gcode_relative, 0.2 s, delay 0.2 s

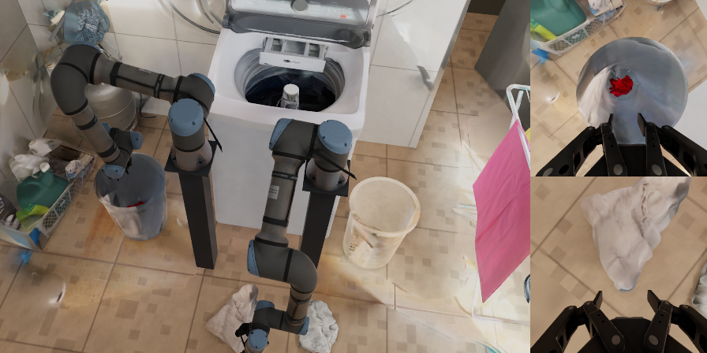R -446 -54 109, 12 10 -99, 63 -77 0, 87. L 142 648 452, 2 -6 -100, 77 -63 5, 50. Camera -1080 -152 2264, 59 7 -80, 15 -99 3

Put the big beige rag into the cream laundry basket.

T1 G91 G1 X0.7 Y0.2 Z-11.1 A0.0 B0.0 C0.0 S87.6
T2 G91 G1 X0.0 Y0.0 Z0.0 A0.0 B0.0 C0.0 S49.7
